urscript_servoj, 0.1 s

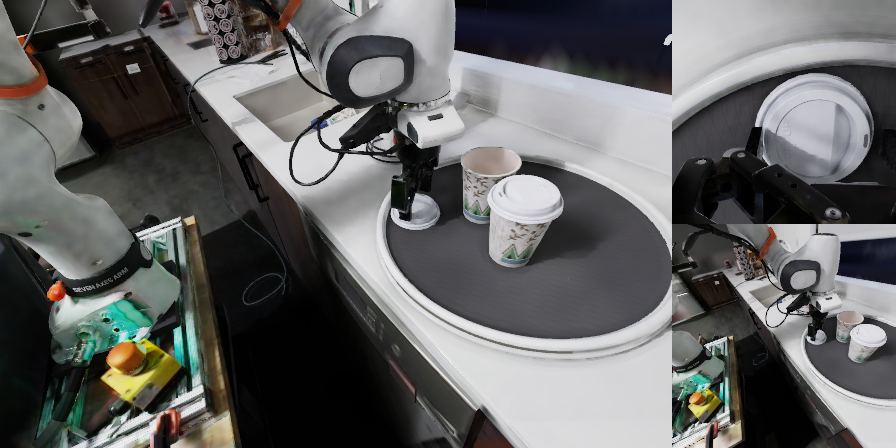R joints -15 17 2 -128 0 146 44, 531 -116 37, -1 1 -100, 84 54 0, 88. Camera 253 -518 447, 21 72 -67, 90 -41 -15
servoj([-0.2565, 0.2986, 0.0403, -2.2382, -0.0028, 2.5529, 0.7742])
rq_move(1)

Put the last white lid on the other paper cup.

servoj([-0.2586, 0.2974, 0.0372, -2.2446, -0.0046, 2.5619, 0.7691])
rq_move(0)
